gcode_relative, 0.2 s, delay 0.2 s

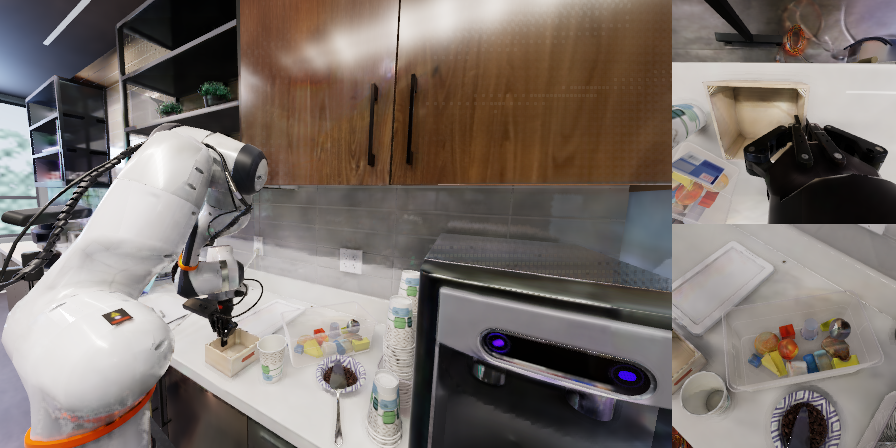R 382 333 49, -1 -1 -100, -6 100 0, 6. Camera -71 -410 558, 84 53 -10, 53 -85 2

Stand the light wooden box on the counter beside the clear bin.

G91 G1 X0.2 Y0.4 Z0.2 A0.0 B0.0 C0.0 S0.0
